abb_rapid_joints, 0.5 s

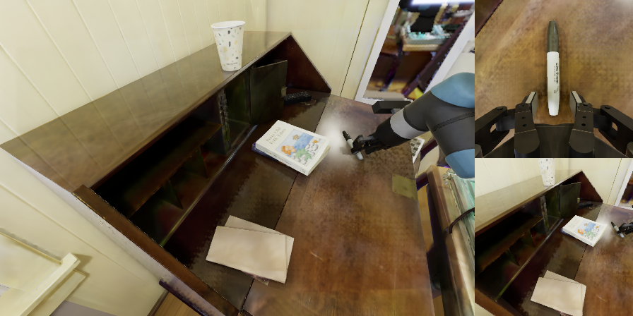R joints -231 -76 158 -198 -86 6, 341 -184 1, 33 -30 -89, -81 -57 -11, 42. Camera 423 419 444, 42 -59 -69, -85 -52 -7
MoveAbsJ [-231.4,-76.5,157.9,-197.7,-85.9,5.9], vmax, fine, tool0;
g_MoveTo 42.1;

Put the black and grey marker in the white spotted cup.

MoveAbsJ [-231.2,-73.8,157.8,-200.5,-86.1,6.0], vmax, fine, tool0;
g_MoveTo 42.3;
